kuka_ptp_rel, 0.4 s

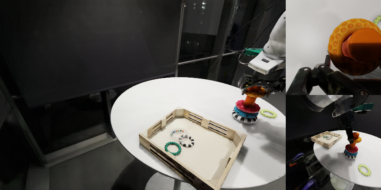R joints -16 4 3 -143 -40 157 -103, 507 -124 141, 20 -28 -94, -80 -60 1, 83. Camera 283 556 444, 77 -42 -47, -50 -87 -4

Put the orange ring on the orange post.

PTP_REL {A1 0.36, A2 3.37, A3 -1.24, A4 0.50, A5 -5.63, A6 2.36, A7 5.21}
GRIP(64.9)
